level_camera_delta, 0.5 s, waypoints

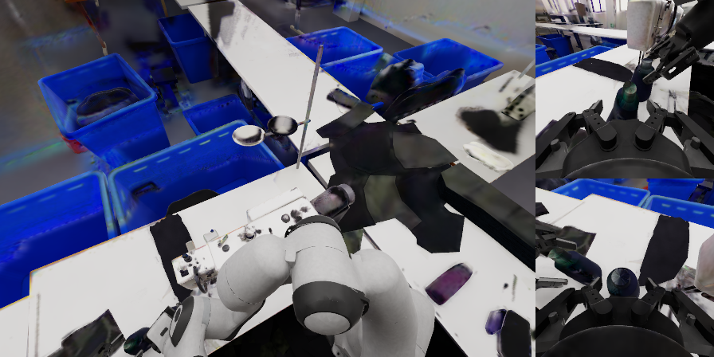R -347 909 49, -54 76 36, 56 0 83, 85. L -456 912 -25, 41 48 78, 89 0 -46, 85. Camera 1004, 0 81 58, 100 0 0

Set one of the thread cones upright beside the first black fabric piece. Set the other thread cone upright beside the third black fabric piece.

R502502498500501499499 L500498498500501500501
